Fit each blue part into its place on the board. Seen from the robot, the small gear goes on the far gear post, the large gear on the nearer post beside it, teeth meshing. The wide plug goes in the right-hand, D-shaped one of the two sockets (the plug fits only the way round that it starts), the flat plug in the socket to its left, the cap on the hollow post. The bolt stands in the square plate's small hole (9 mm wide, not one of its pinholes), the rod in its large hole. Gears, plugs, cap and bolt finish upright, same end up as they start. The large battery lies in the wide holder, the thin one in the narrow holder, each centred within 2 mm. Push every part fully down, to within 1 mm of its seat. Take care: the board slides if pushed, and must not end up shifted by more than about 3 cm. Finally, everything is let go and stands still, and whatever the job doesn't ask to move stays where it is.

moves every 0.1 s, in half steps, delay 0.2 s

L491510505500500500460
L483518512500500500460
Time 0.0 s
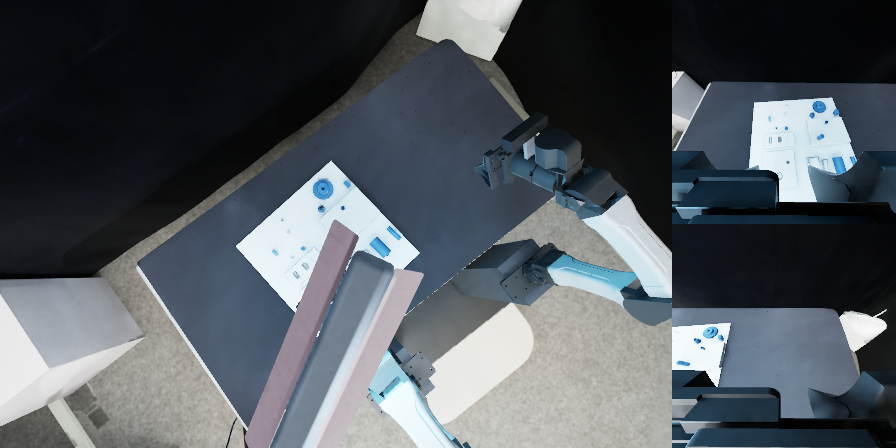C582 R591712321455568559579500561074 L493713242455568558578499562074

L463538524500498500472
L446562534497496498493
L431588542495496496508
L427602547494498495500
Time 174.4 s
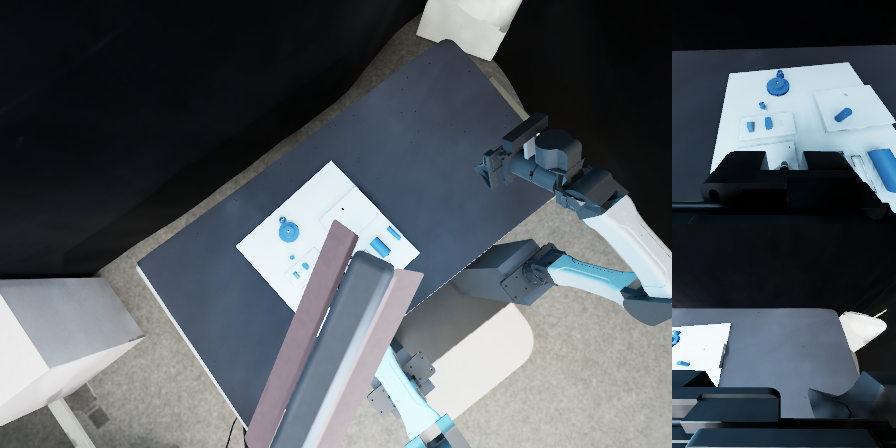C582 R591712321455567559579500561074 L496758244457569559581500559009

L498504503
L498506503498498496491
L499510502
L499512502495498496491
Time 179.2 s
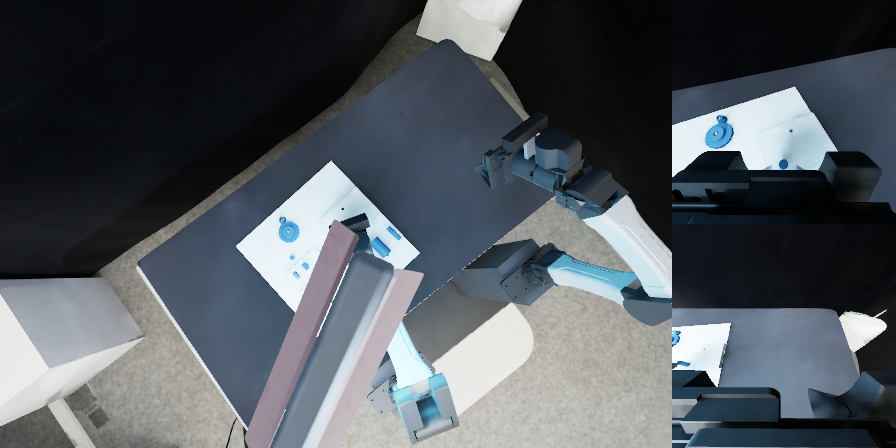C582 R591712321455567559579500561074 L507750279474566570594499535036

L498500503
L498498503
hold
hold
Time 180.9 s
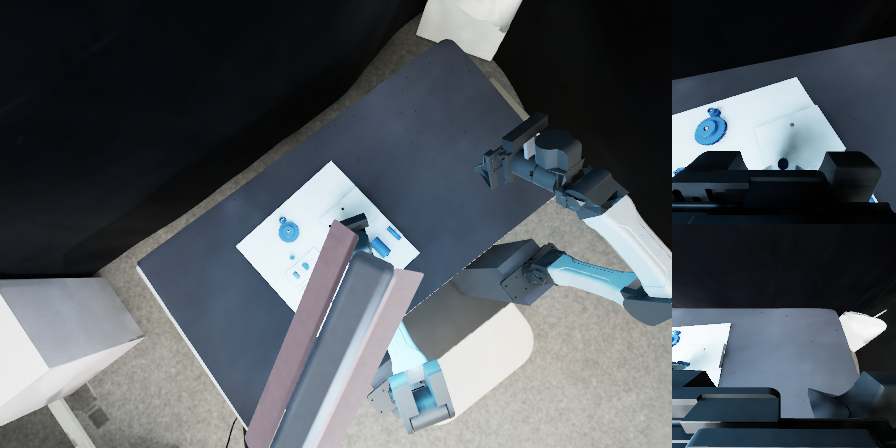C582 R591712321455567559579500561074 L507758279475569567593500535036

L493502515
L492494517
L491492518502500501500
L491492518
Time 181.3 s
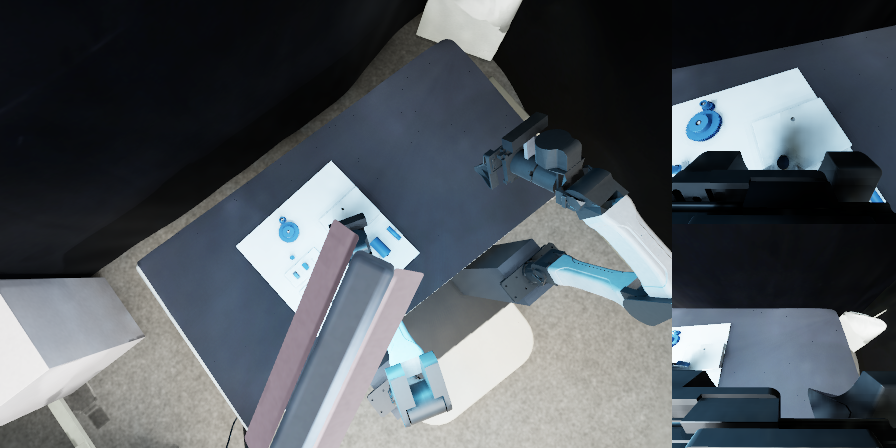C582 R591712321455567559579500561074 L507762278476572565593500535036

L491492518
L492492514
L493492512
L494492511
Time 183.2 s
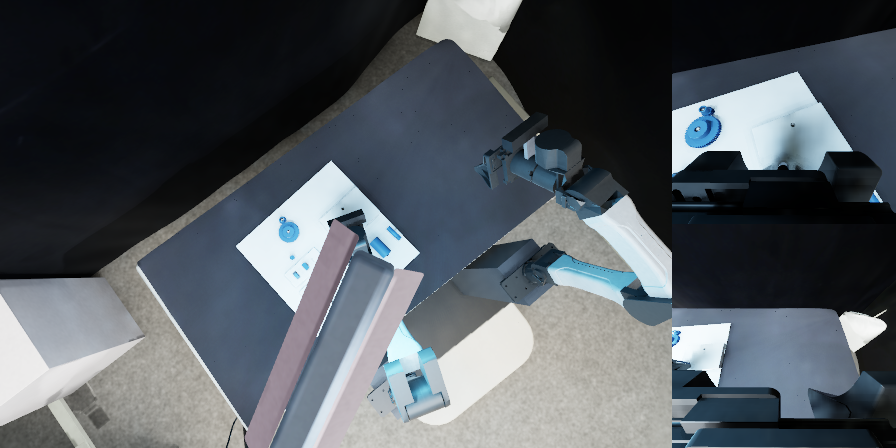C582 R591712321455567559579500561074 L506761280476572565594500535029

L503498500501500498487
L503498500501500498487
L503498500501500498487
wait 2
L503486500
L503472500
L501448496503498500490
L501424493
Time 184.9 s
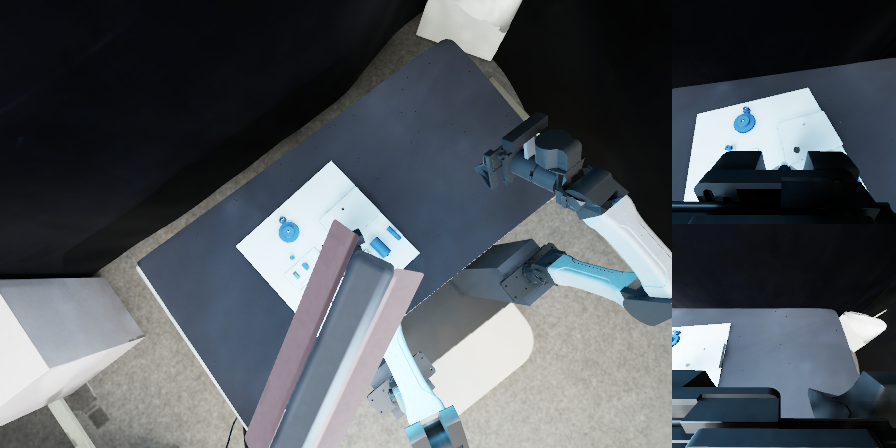C582 R591712321455567559579500561074 L503742266466567567589499546013

L486514385497476500490
L487512388497476500490
L488524399497480498490
L492534410497486498490
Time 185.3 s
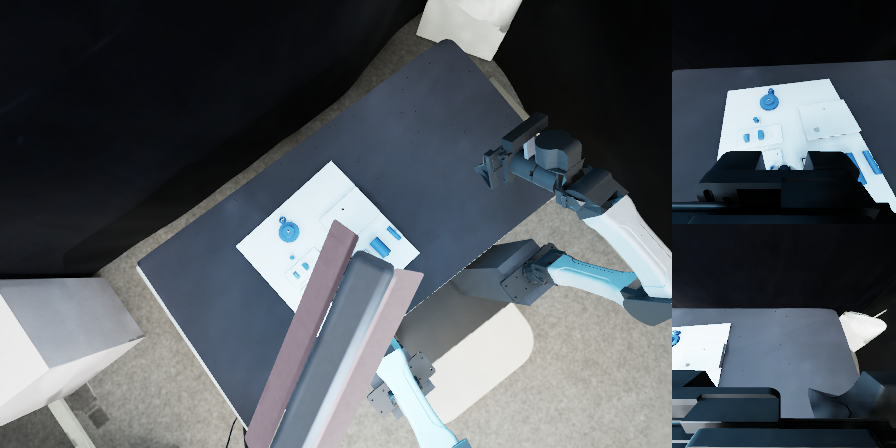C582 R591712321455567559579500561074 L499743247457566562582499557013

L498556438494492495490
L505570461494498495490
L508568486
L503558500
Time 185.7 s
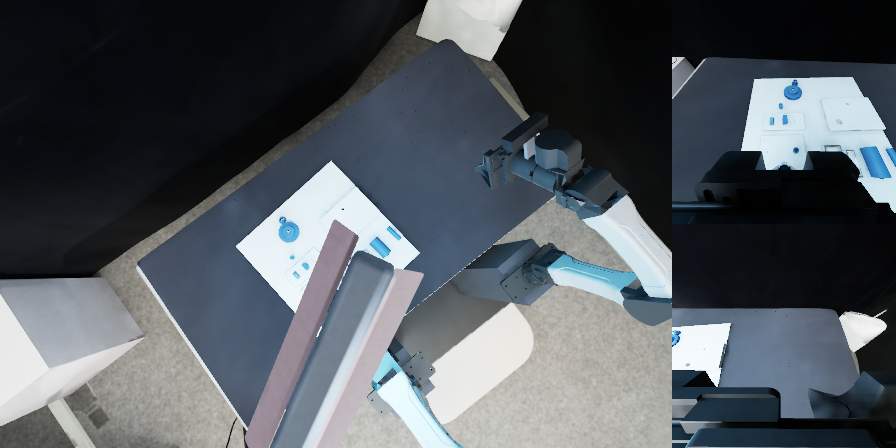C582 R591712321455567559579500561074 L496748232450567555574500567013

L497542508503504502490
L494530511505504504490
L494518511506504505490
L494512511505504504490
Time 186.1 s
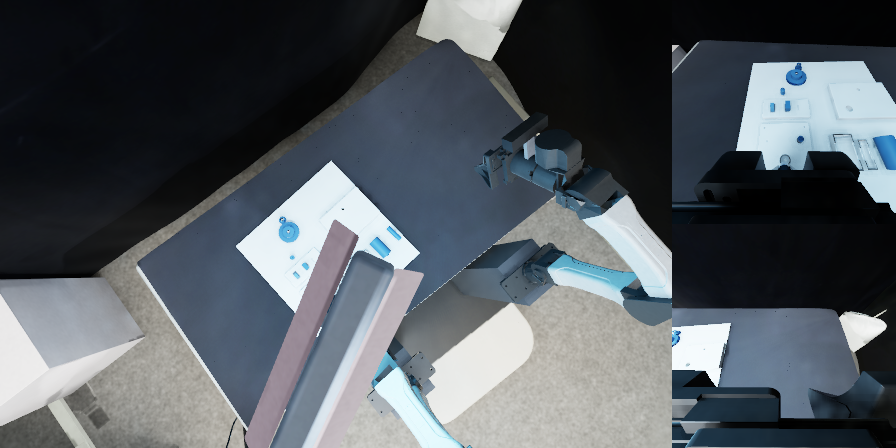C582 R591712321455567559579500561074 L497755231452569553574500567013

L498512509503504502490
L499512507
L502514504
L502514504
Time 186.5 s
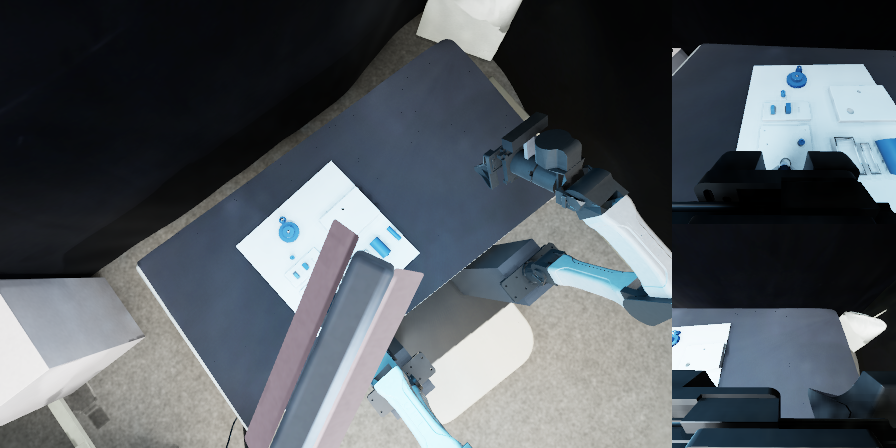C582 R591712321455567559579500561074 L496755232450567555574500567013

L503514502
L503508502
hold
hold
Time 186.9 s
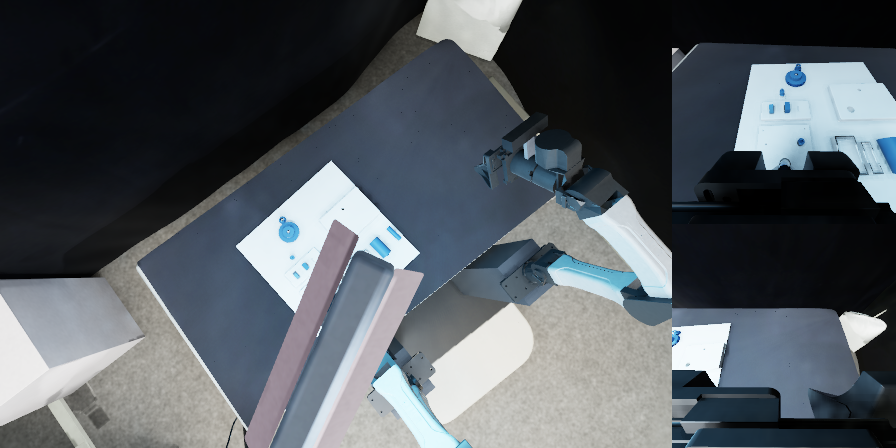C582 R591712321455567559579500561074 L496756232451567555575500566013

hold
hold
hold
hold
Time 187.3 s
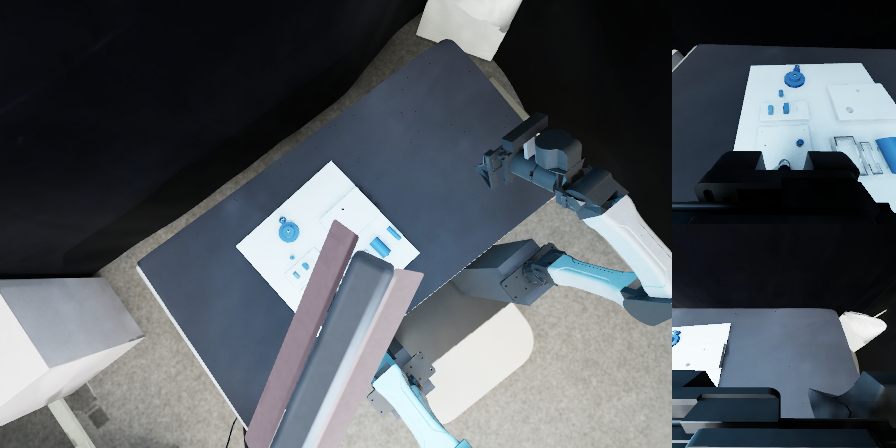C582 R591712321455567559579500561074 L496756232451567556575500566013

L501504498500500497490
L502508501498498496490
L502512501497498495490
L500512500497498495490
L498506503
L496502505498500499490
L496502505498500499490
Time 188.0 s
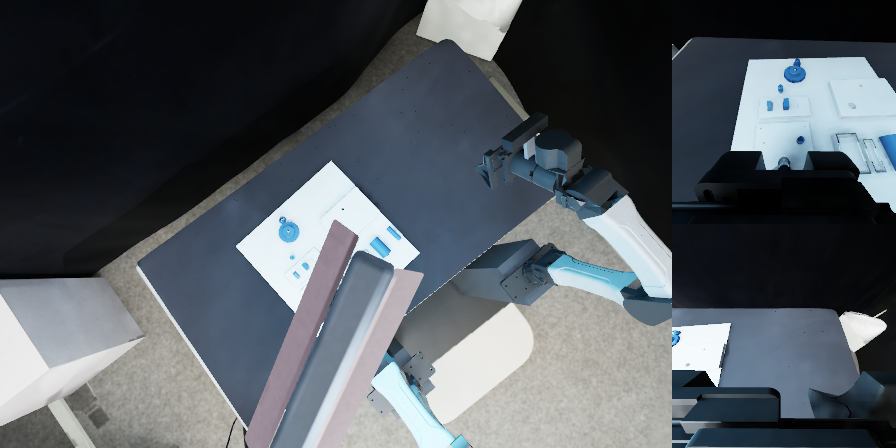C582 R591712321455567559579500561074 L497759232453569554575500566013

L496504505
L498506503497500495490
L499508502495500493490
L500510500494498495490
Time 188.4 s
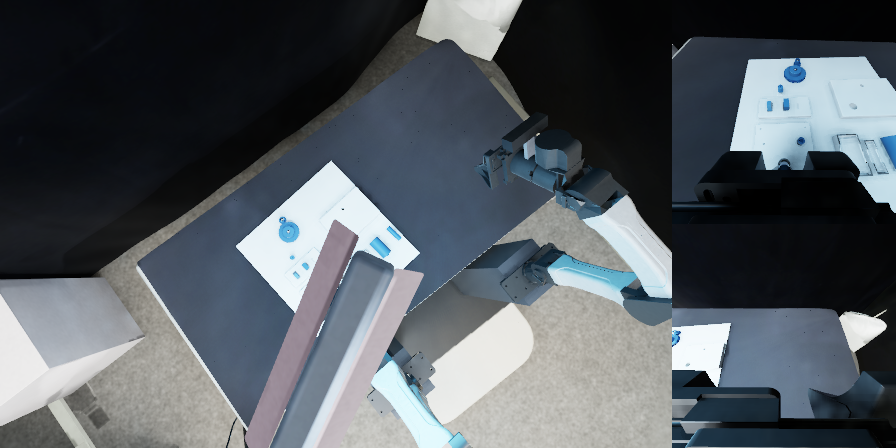C582 R591712321455567559579500561074 L496759232453569555575500566013

L501506498494500495490
L500504500494498495490
L500504500494498495490
L498500503494498495490
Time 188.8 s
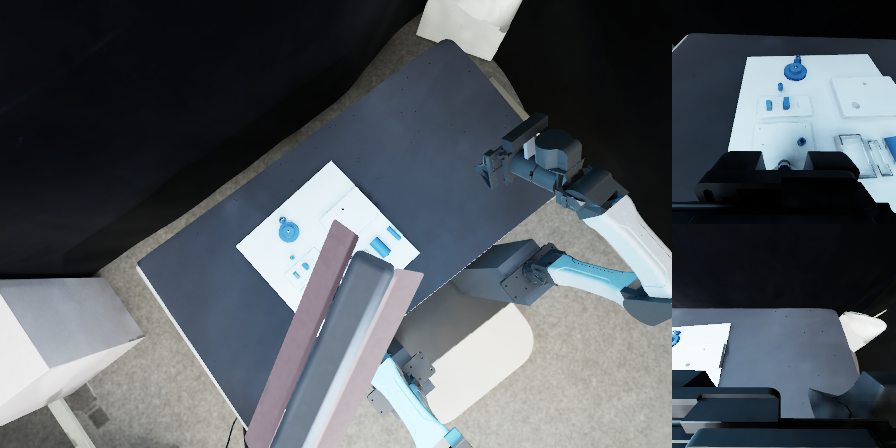C582 R591712321455567559579500561074 L496761233453570554575499566013

L496498505494498495490
L495498506494498495490
L494498508495498496490
L496498505
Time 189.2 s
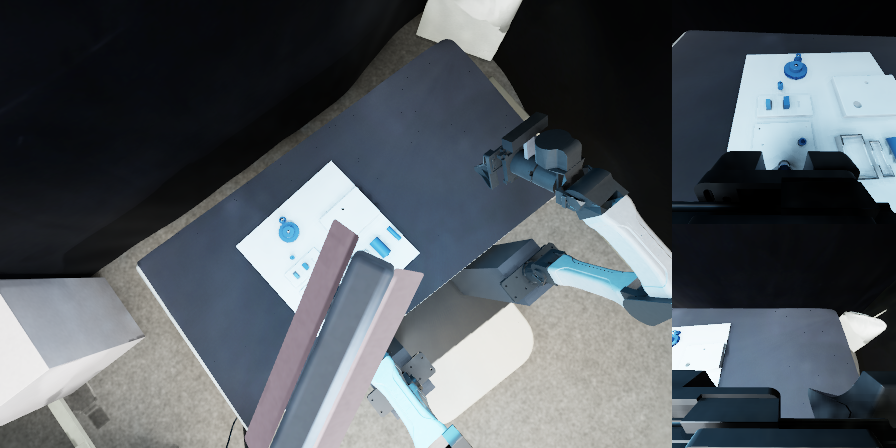C582 R591712321455567559579500561074 L496761233454571553575499566013

L499498502
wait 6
L497498500
L499498502
L500498500498500499514
L501500498498500499513
L501498498498498499512
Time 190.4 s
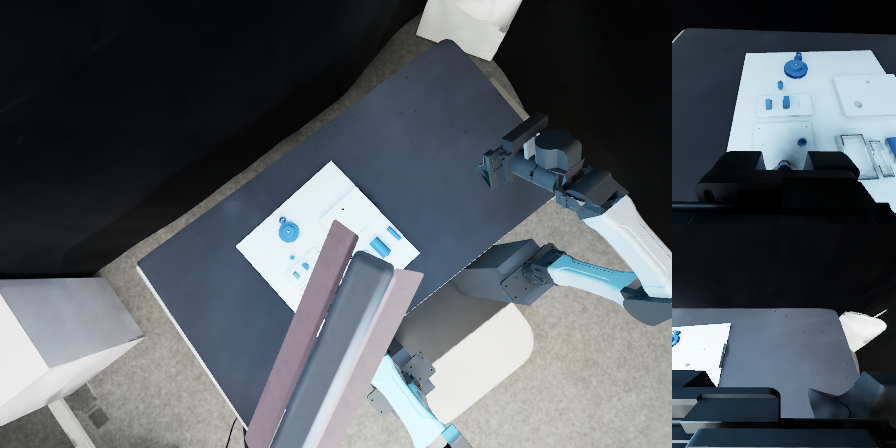C582 R591712321455567559579500561074 L496761233455572553575499566013

L500494500
L500478500
L498464499
L498440499500498500524
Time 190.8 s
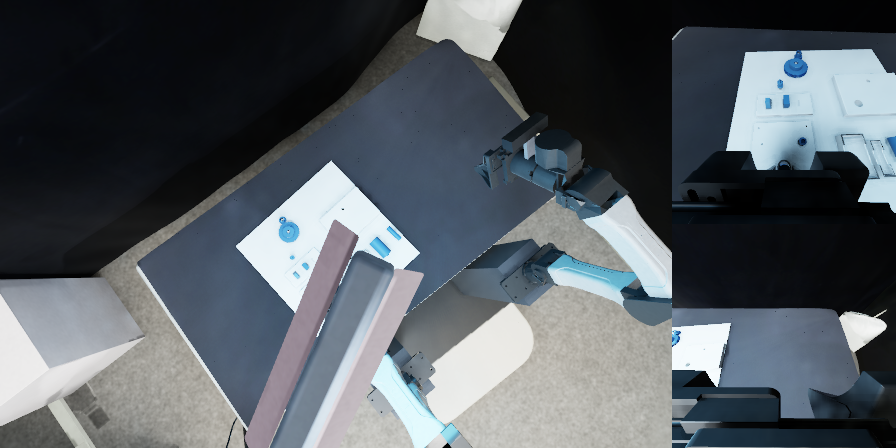C582 R591712321455567559579500561074 L496762233455573552575499566025

L498416503503498502524
L499402504506498502512
L505402504
L526422513
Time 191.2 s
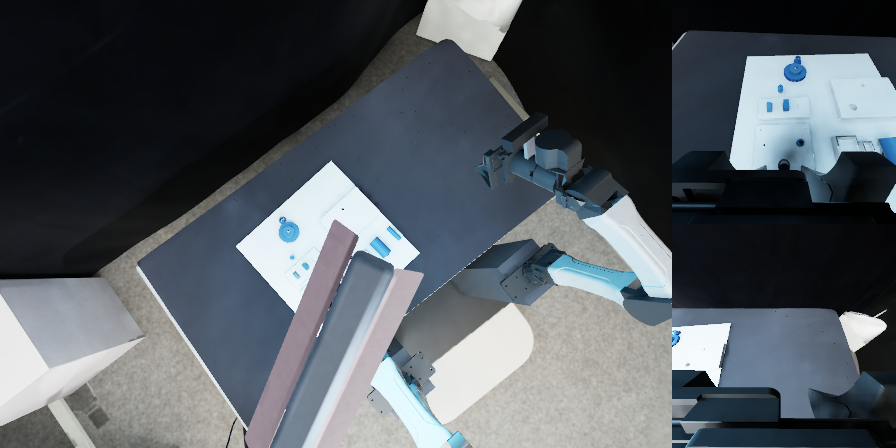C582 R591712321455567559579500561074 L496755233455573552575499566051

L545440523500496497500
L573464547500496497500
L583476563501490498500
L586480578506484499500
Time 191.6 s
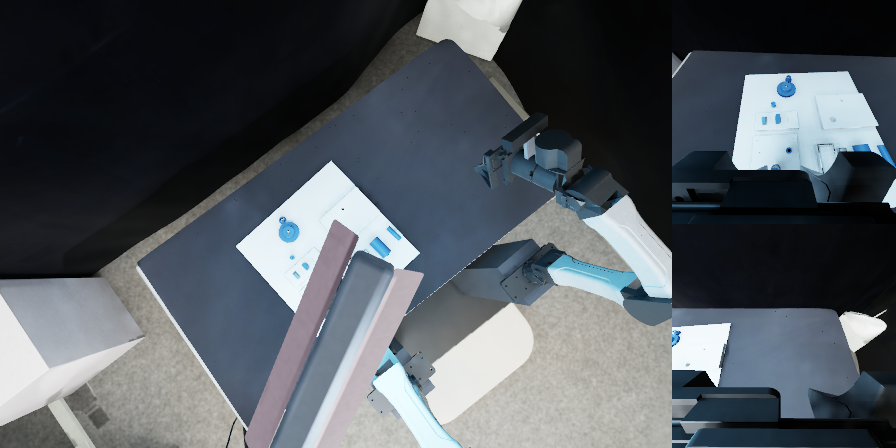C582 R591712321455567559579500561074 L500745239456571555577498563049

L580482589507480501500
L573484585509476502500
L564480583510474503500
L550478575512476504500
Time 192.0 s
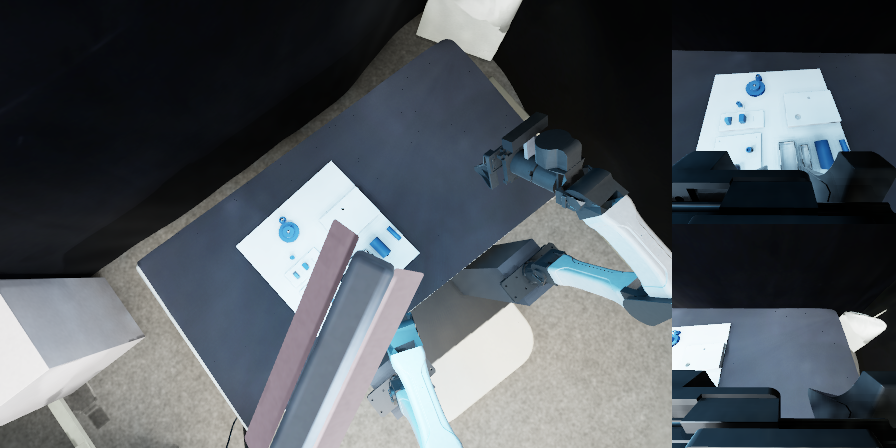C582 R591712321455567559579500561074 L517744253460572557580497560049

L542480569512478504500
L529494551509480505500
L523506539509482505500
L511522524509484505500
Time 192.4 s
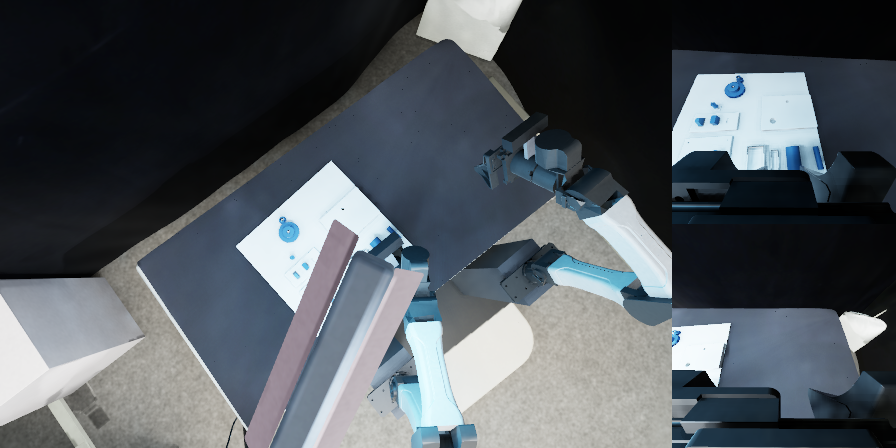C582 R591712321455567559579500561074 L529745265457570557577496564049

L504528521512488504500
L499530517513490503500
L498536509510492503500
L499530507508494503500
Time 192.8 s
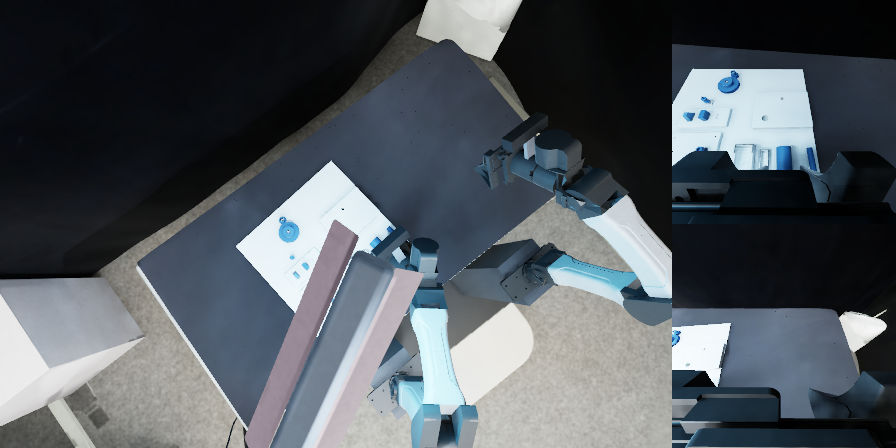C582 R591712321455567559579500561074 L532750268454570555574496567049

L500518510509494502500
L499506512509494502500
L498498509509494502500
L498498506508496503500
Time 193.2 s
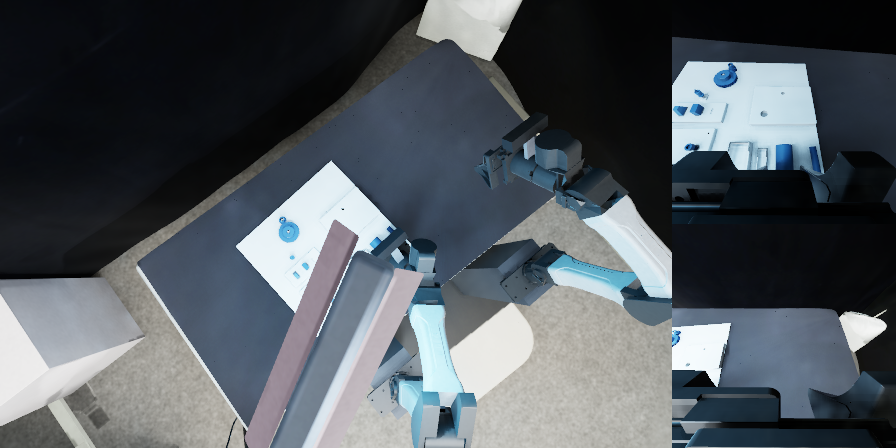C582 R591712321455567559579500561074 L532755268454569555574496567049

L498498503505496504500
L497500500505496504500
hold
hold
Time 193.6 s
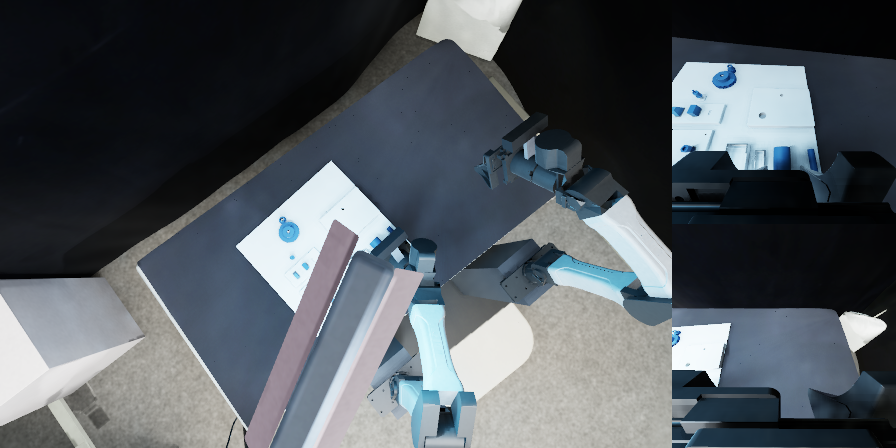C582 R591712321455567559579500561074 L532755269453568556573495568049

hold
L499496502
L495506503498498499500
L491518505493496499500
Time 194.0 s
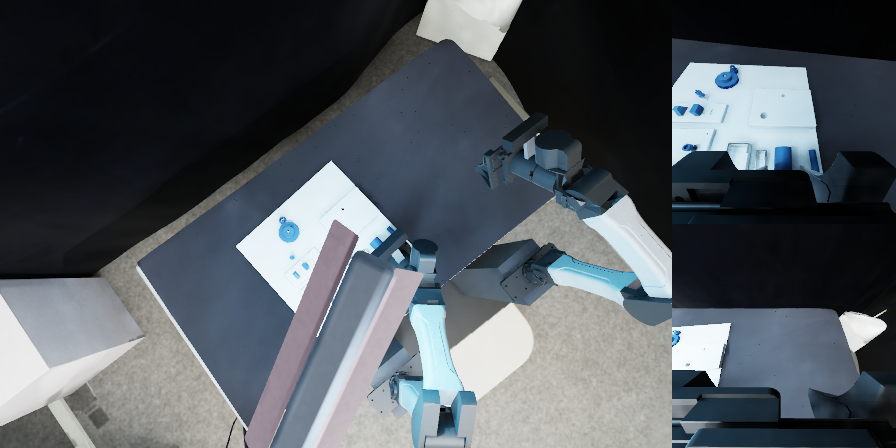C582 R591712321455567559579500561074 L532755269451567556572495569049

L491528505490498500500
L493528505490498500500
L494512511
L494502513498498499500
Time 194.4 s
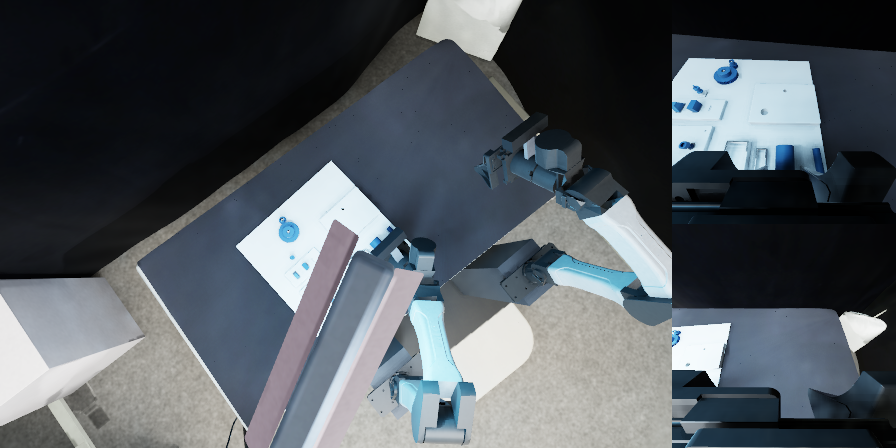C582 R591712321455567559579500561074 L532760268451569553572498569049

L493498515
L495498516500500500500
L496494515
L496492515
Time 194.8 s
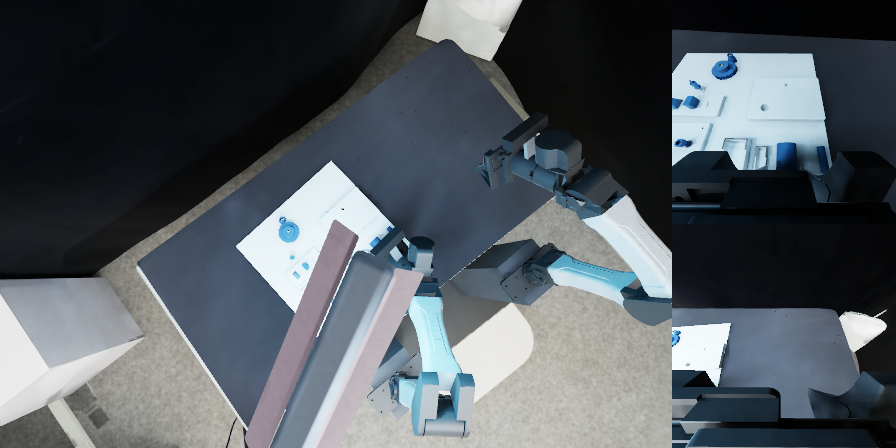C582 R591712321455567559579500561074 L531763268451571550572500570049

L496488515
L495488516
L495488516
L496488515
L494488513
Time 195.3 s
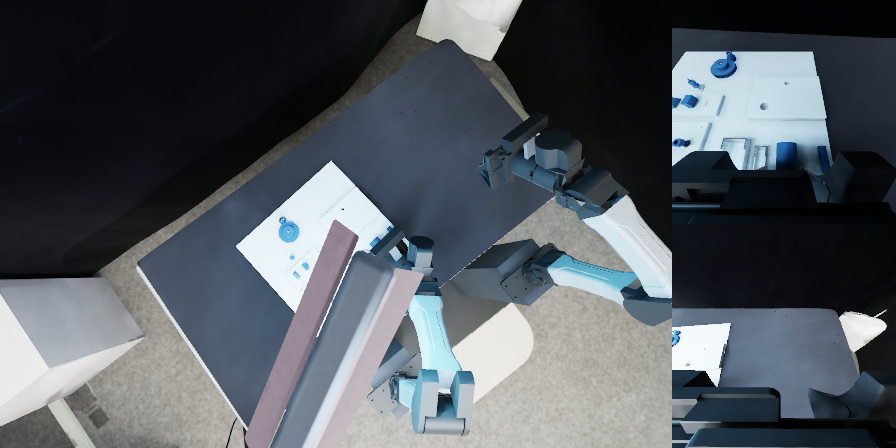C582 R591712321455567559579500561074 L532764268451571550572501570049

L497490508
L496496502
hold
L501504496
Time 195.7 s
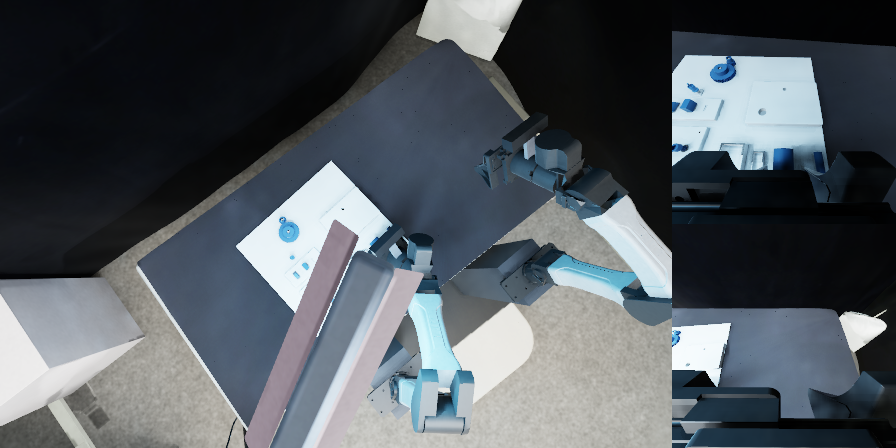C582 R591712321455567559579500561074 L531762270450570551571499570049

L502504494
L502504494
L504504495
L504504495
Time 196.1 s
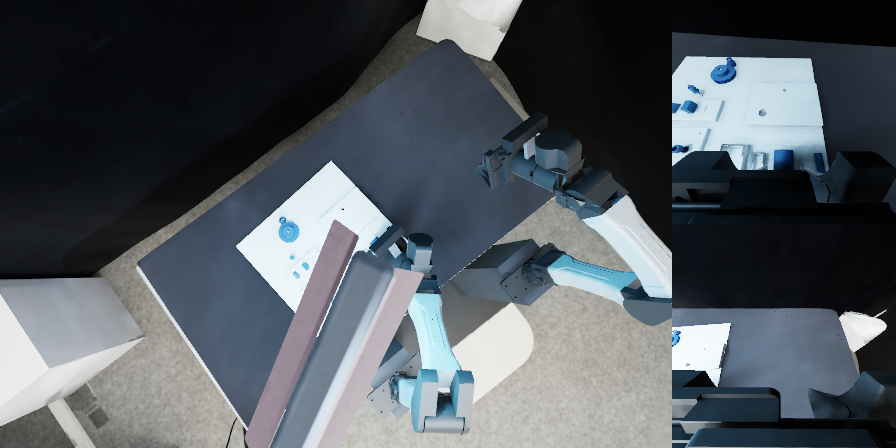C582 R591712321455567559579500561074 L531762270450570551571499570049

L504504495
L502502497
hold
hold
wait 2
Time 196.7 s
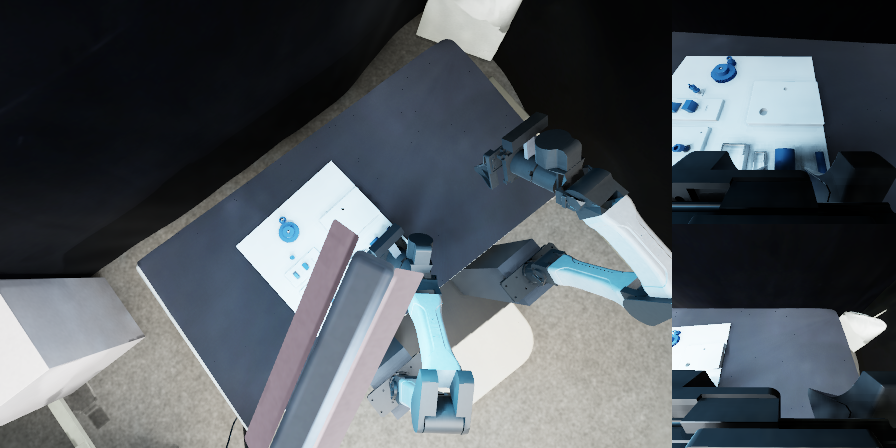C582 R591712321455567559579500561074 L531762270450570551571500570049

L502500501501500498460
L502500501501500498460
L502498501500500500465
L500500500500498500472
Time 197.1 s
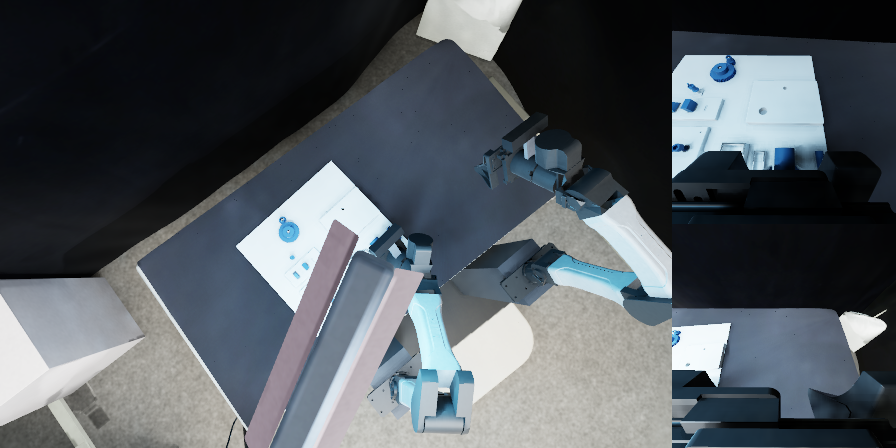C582 R591712321455567559579500561074 L531762270451571551572500570032

L500500500500498500472
L500500500500500500472
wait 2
L500484500
L500470500
L498448499
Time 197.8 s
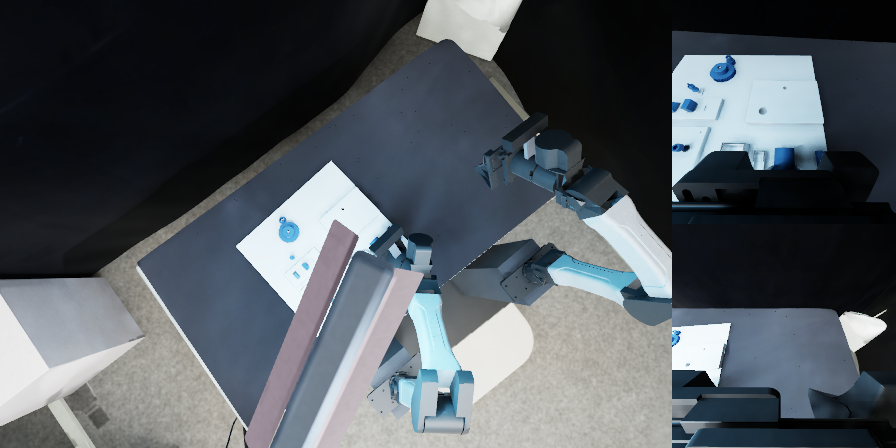C582 R591712321455567559579500561074 L531762270451571550572500570029

L494428498
L478424480507500498490
L460424463510502497490
L444446446508502499490
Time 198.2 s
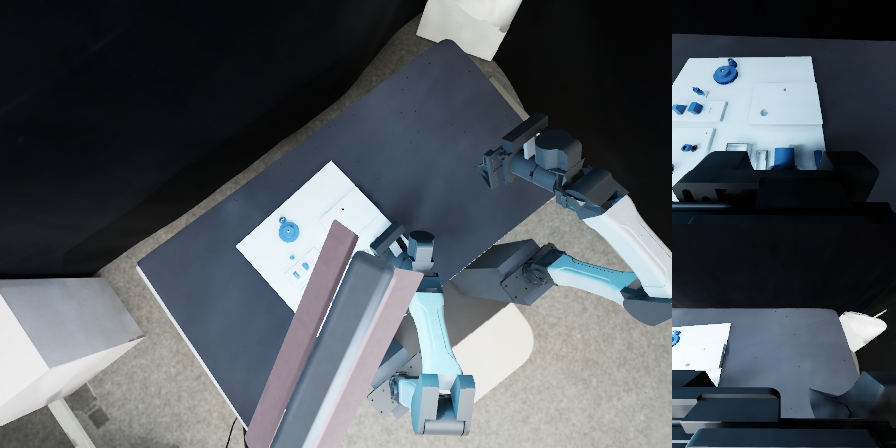C582 R591712321455567559579500561074 L531758269451572549572502570029

L439476432503506500490
L450508430497508500490
L459520442497510500490
L472518465502510501490
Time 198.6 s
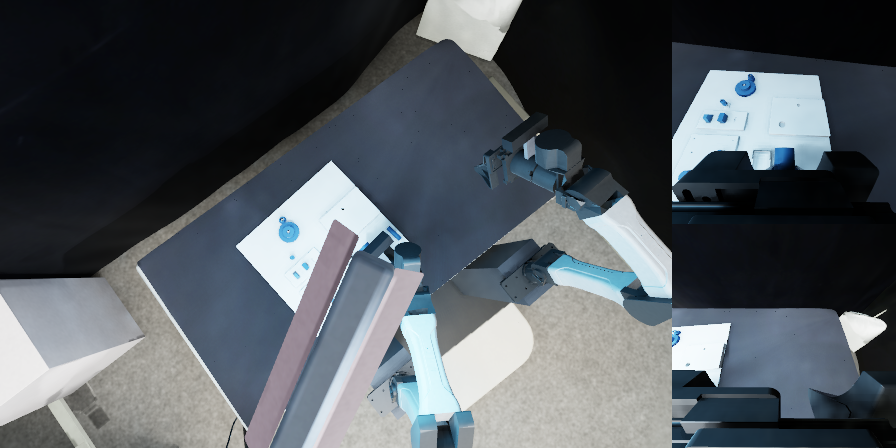C582 R591712321455567559579500561074 L521748263451570551570497571029

L476512481509510502490
L484506498510508503490
L488504503513506503490
L494496508513504506490
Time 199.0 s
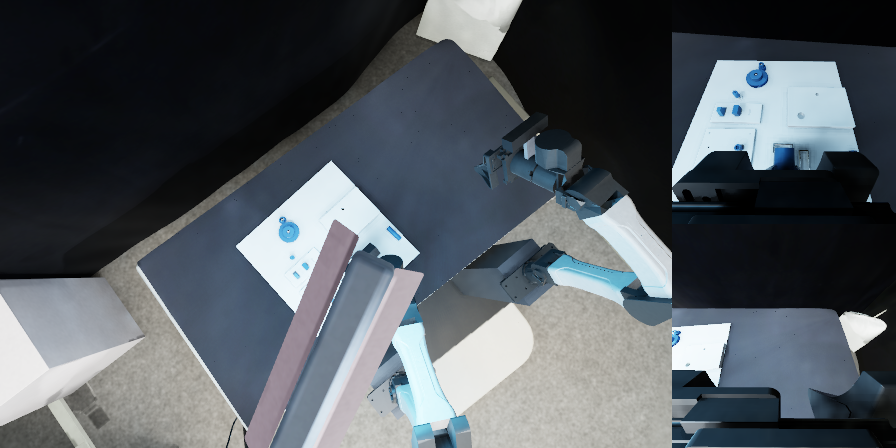C582 R591712321455567559579500561074 L516754255453574548572500570029

L495494506512504504490
L496492505510502503490
L496492505510502503490
L496492505510502503490
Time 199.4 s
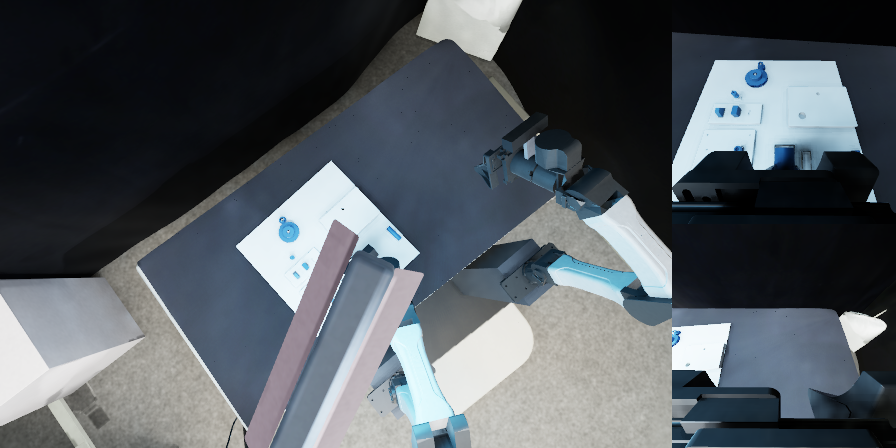C582 R591712321455567559579500561074 L516755255454574549573499569029

L495492503510502503490
L495492503509500505490
L496490505508500503490
L498492506
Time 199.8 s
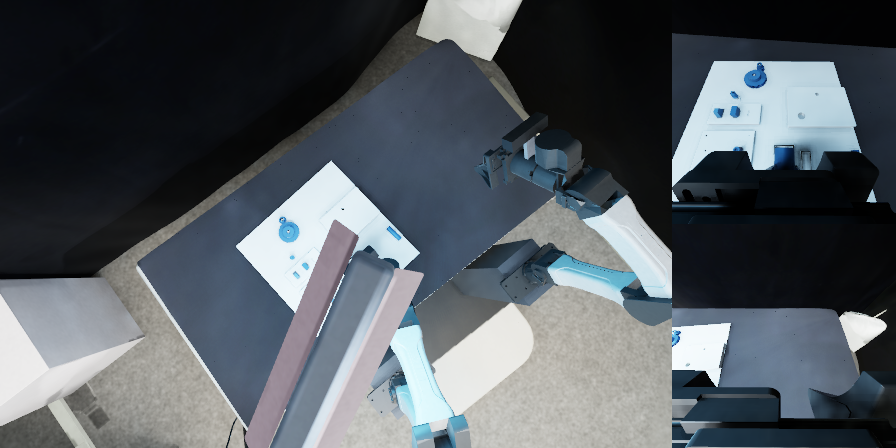C582 R591712321455567559579500561074 L515755255454573551573498568029

hold
hold
L501504496
L501504496
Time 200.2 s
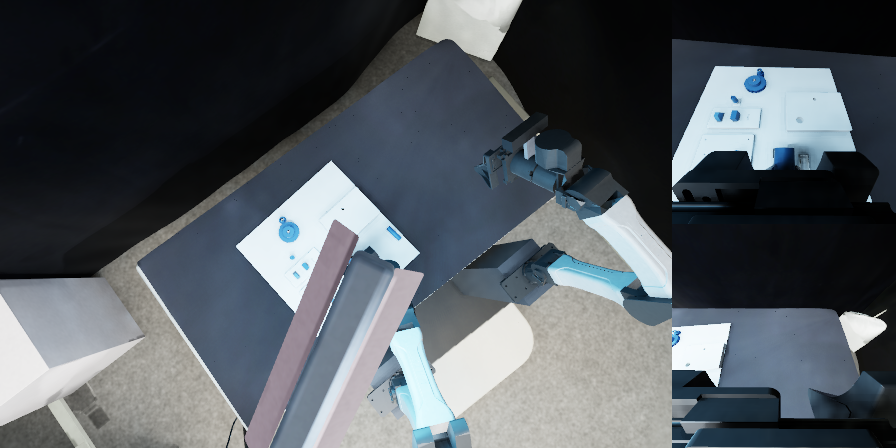C582 R591712321455567559579500561074 L515753256453570554573497568029

L501502496
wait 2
L501506496496500499490
L501514493
L501516493493500499490
L499520494491500498490
L500522497491500498490
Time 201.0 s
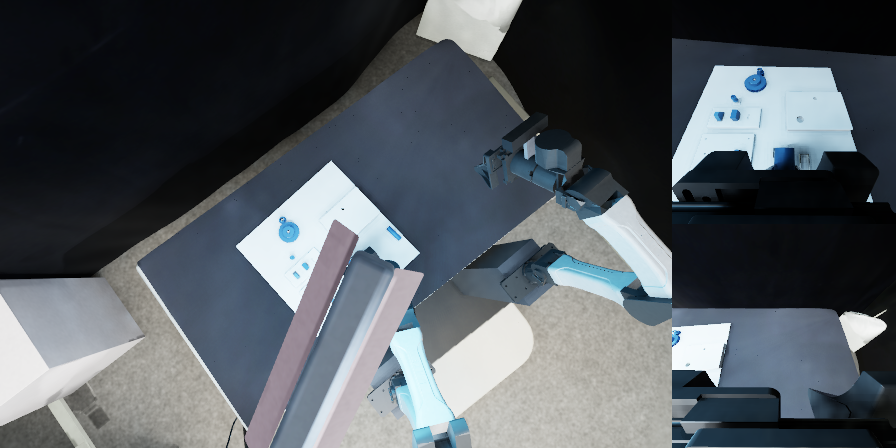C582 R591712321455567559579500561074 L515754256453570554573497568029

L500524497491500498490
L500528497490500497490
L498530499488500499490
L498526499490500497490
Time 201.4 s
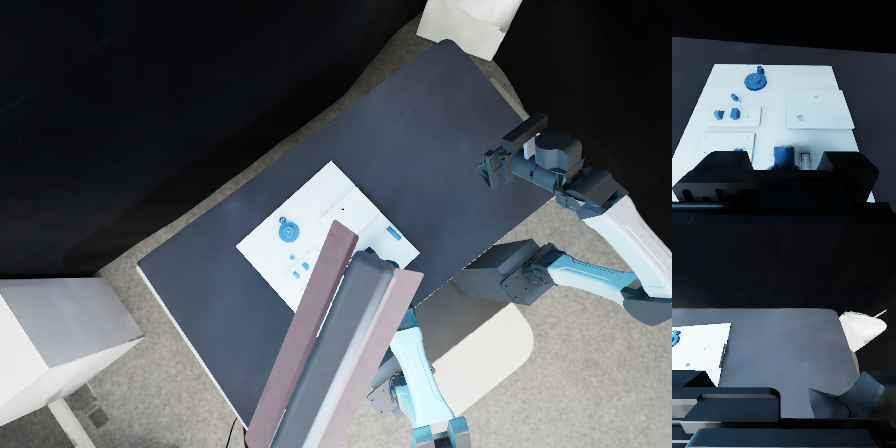C582 R591712321455567559579500561074 L515755255453571553573498568029

L500520500491500498490
L498514503494498498490
L493512505494498498490
L492512507494498498490
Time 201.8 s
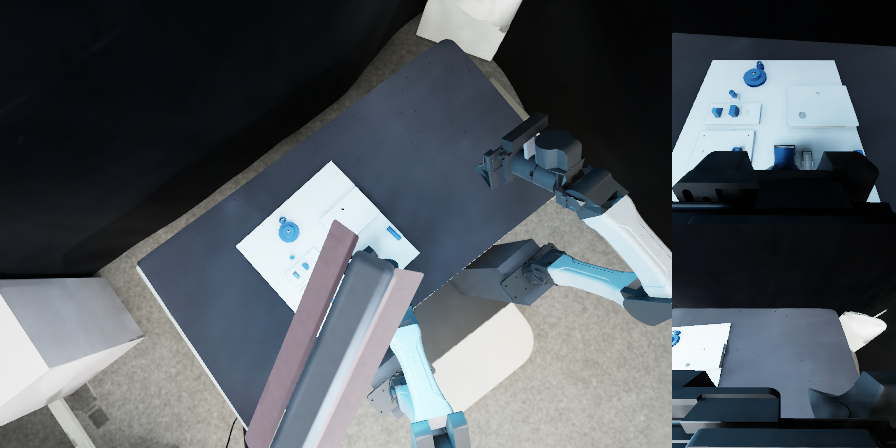C582 R591712321455567559579500561074 L515757255454573551573499568029

L490510510
L489508511
L490510513
L496512512494498498490
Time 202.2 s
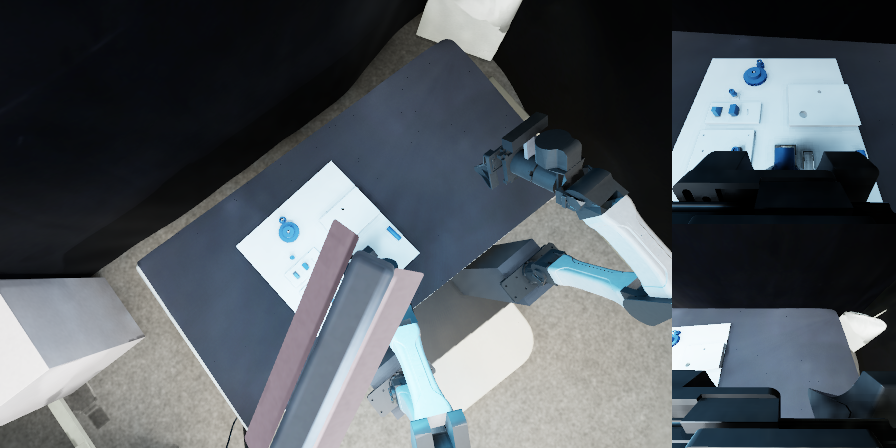C582 R591712321455567559579500561074 L515757255454573550573499568029

L499514512493500499490
L500514510493500499490
L500514510494500498490
L498510509494500498490
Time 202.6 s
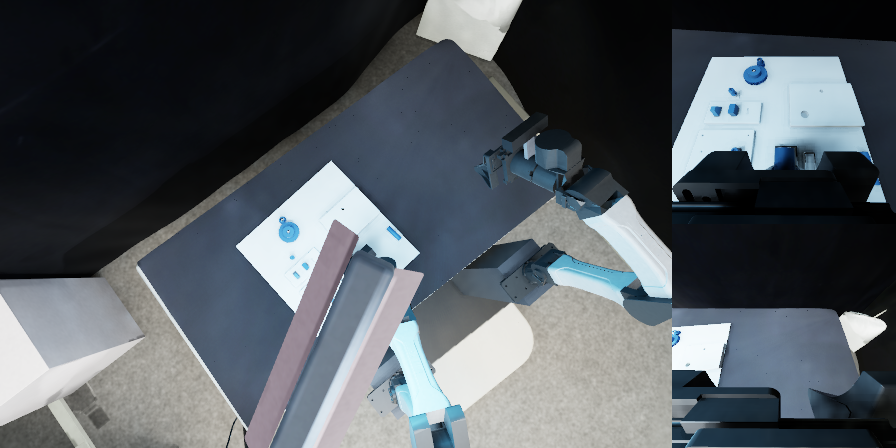C582 R591712321455567559579500561074 L515759255454574549573500569029

L498508509494500498490
L498508509
L498508509
L499506507
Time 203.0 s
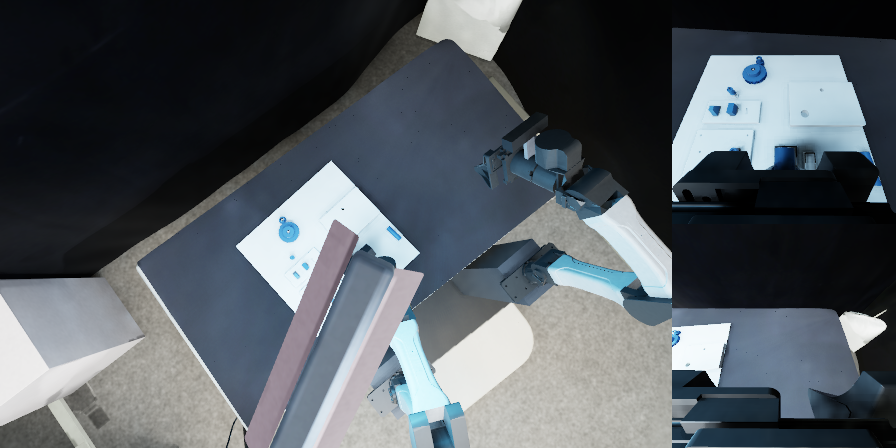C582 R591712321455567559579500561074 L515759255454574549573500569029

L501502506
hold
hold
hold
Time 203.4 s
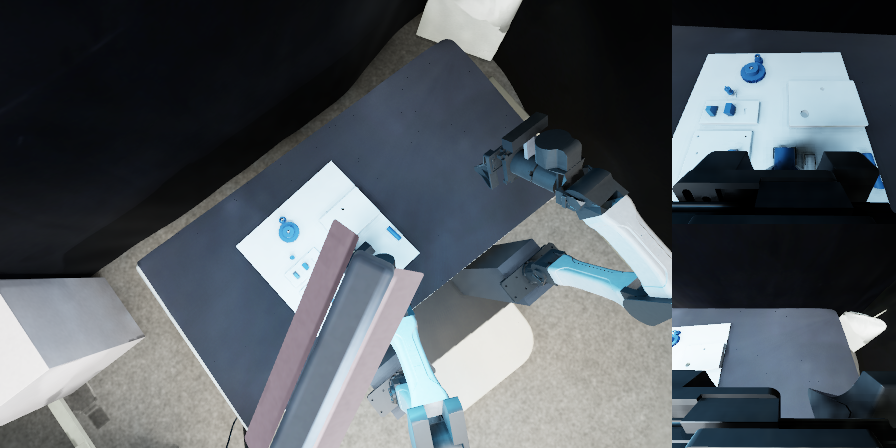C582 R591712321455567559579500561074 L514760256454575548573501569029

hold
hold
L500500500500500500514
L501500498500500500514
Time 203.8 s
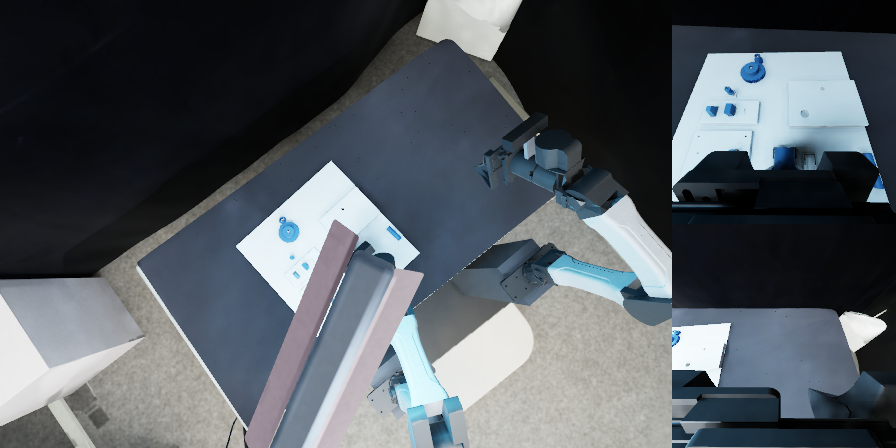C582 R591712321455567559579500561074 L514760256455576547573501568029

L500500497500500500514
L500498497
L500484497
L501468498
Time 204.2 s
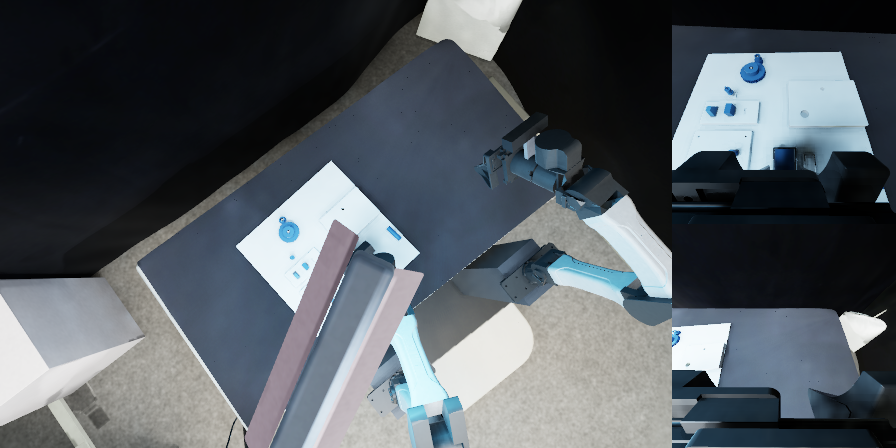C582 R591712321455567559579500561074 L514760256455576547573501568042

L506450502
L512434504502500501500
L534438519506498502489
L554448532506496502489
